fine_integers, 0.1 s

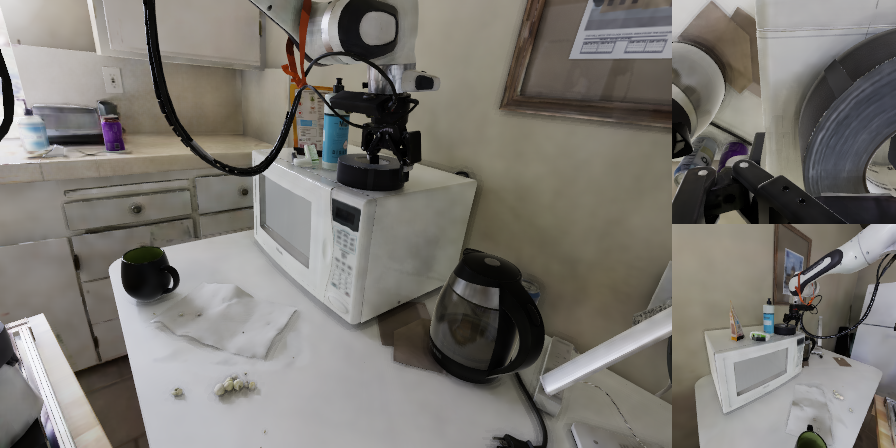R 659 -161 335, 13 -4 -99, 25 97 -1, 89. Camera 65 -519 502, 71 59 -38, 66 -75 8
65908,-16050,33521,3733,29793,-381,8860

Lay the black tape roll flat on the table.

66054,-16128,33332,3574,29568,-375,8860
